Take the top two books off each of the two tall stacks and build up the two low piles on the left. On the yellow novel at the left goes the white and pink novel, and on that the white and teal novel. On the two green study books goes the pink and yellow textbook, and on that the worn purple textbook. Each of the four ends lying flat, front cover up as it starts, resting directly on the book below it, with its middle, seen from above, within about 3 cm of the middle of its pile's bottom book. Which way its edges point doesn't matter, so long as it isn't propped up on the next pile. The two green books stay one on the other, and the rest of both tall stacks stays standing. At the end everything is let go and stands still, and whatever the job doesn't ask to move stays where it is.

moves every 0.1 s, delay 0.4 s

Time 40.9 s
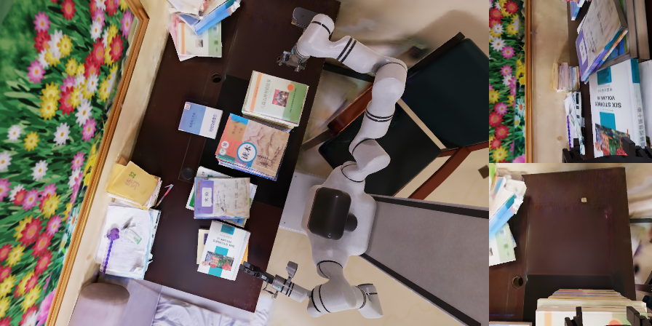C586 R543747354495599517596509475064e591667313 L499806159411524538522597490063e613756144

hold
hold
hold
hold
hold
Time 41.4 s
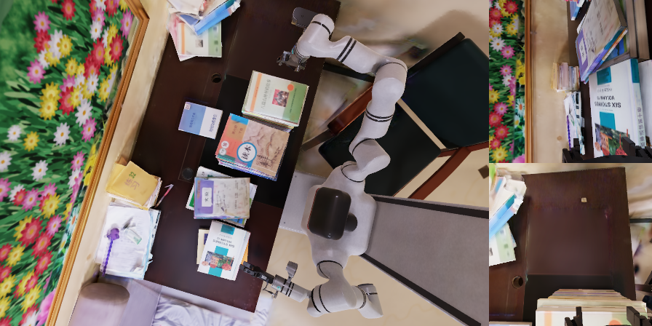C586 R543747354495599517596509475064e591667313 L499806159411524538522597490063e613756144

hold
hold
hold
hold
hold
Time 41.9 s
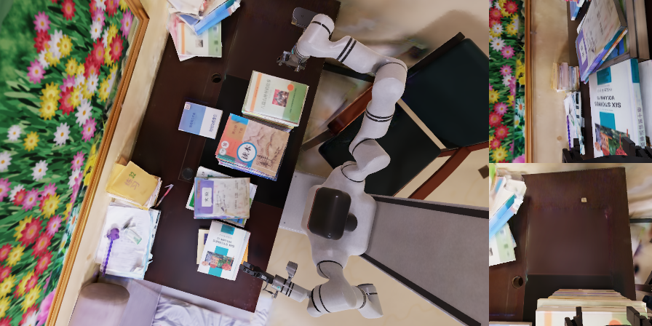C586 R543747354495599517596509475064e591667313 L499806159411524538522597490063e613756144

done
